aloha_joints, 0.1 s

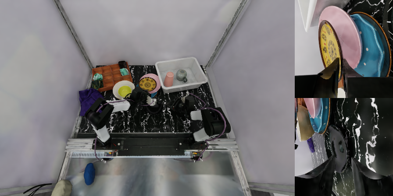R joints 8 87 19 35 -30 53, 295 -155 57, 65 60 -47, -11 -54 -83, 30. L joints -38 100 49 23 6 76, 389 22 113, 63 -62 -46, -52 11 -85, 4. Camera -178 15 971, 51 0 -86, 0 -100 0
[-0.670, 1.752, 0.859, 0.404, 0.096, 1.329, 0.05, 0.140, 1.516, 0.326, 0.605, -0.526, 0.921, 0.35]

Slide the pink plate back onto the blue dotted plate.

[-0.671, 1.687, 0.824, 0.408, 0.097, 1.325, 0.00, 0.140, 1.516, 0.326, 0.605, -0.526, 0.921, 0.36]
